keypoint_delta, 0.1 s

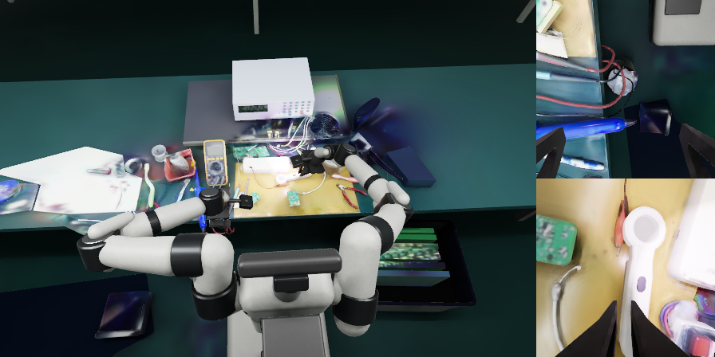R 131 1110 675, -46 89 -9, -34 -9 93, 11. L -162 1029 460, 0 100 3, 6 3 -100, 89. Camera 1169, 0 86 51, 100 0 0

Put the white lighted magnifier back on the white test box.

R499497502501501496497499504
